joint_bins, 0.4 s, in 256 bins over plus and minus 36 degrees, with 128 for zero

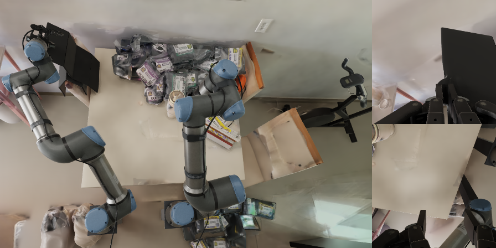R joints -79 -96 -36 -139 105 87, 409 -204 622, -6 24 -97, -97 -23 1, 48. L joints -61 -137 -37 -45 81 35, 933 529 417, 76 23 -61, -2 -93 -38, 9. Camera 1 -10 1494, 37 -19 -91, -7 -98 17

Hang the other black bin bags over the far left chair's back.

128 128 128 128 128 128 139 162 104 146 120 85 127 0
